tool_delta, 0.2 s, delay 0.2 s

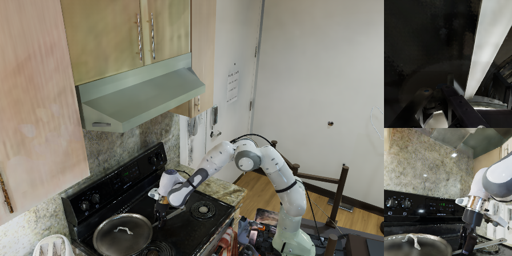R -194 1225 1305, -24 96 -11, 40 -1 -91, 54. Camera 1340, 0 43 90, 100 0 0

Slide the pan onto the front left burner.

R501499500501501500461
